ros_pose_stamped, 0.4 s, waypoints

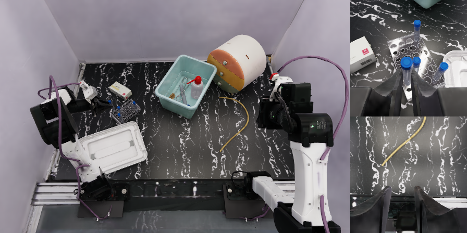R 178 -297 314, 66 1 -75, 1 -100 0, 32. L 379 318 111, 39 -89 -22, -92 -40 -2, 11. Camera -179 -1 949, 50 1 -86, 0 -100 -1
right_pose: {position: {x: 0.1784, y: -0.2973, z: 0.3138}, orientation: {x: -0.936, y: -0.003, z: -0.352, w: 0.002}}
right_gripper: {position: 0.0325}
left_pose: {position: {x: 0.3786, y: 0.3178, z: 0.1111}, orientation: {x: 0.649, y: -0.433, z: 0.527, w: 0.337}}
left_gripper: {position: 0.0108}

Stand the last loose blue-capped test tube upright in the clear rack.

right_pose: {position: {x: 0.1783, y: -0.2972, z: 0.3136}, orientation: {x: -0.936, y: -0.005, z: -0.353, w: 0.002}}
right_gripper: {position: 0.0329}
left_pose: {position: {x: 0.3770, y: 0.3204, z: 0.0922}, orientation: {x: 0.659, y: -0.435, z: 0.513, w: 0.336}}
left_gripper: {position: 0.0000}
